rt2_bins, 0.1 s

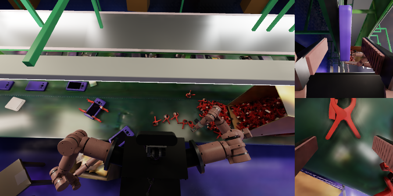R 251 -383 48, 11 -5 -99, 58 -81 10, 80. L 66 353 10, 67 -74 0, 0 1 100, 54. Camera -129 31 1253, 48 1 -88, 3 -100 0

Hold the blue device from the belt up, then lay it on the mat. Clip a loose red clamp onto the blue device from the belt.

0 128 128 124 128 128 128 0 131 125 128 128 128 128 80
